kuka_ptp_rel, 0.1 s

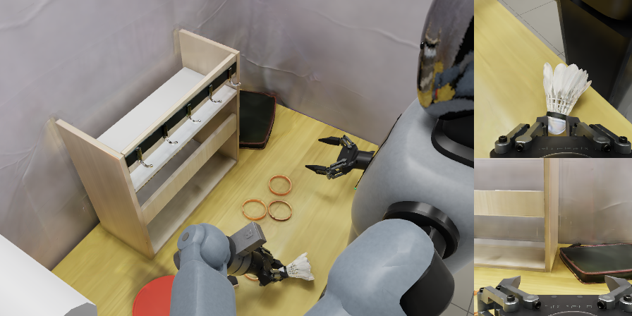R joints -125 80 35 134 8 7 -3, 297 -218 126, 96 11 -27, 12 -99 1, 103. L joints 13 -27 46 -115 -13 2 69, 202 91 42, -39 -50 -77, -79 62 -1, 21. Camera 41 550 1006, 36 -55 -75, -84 -55 0

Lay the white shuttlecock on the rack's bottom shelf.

L: PTP_REL {A1 -0.20, A2 0.05, A3 -0.23, A4 0.08, A5 -0.22, A6 -0.09, A7 0.25}
L: GRIP(8.9)
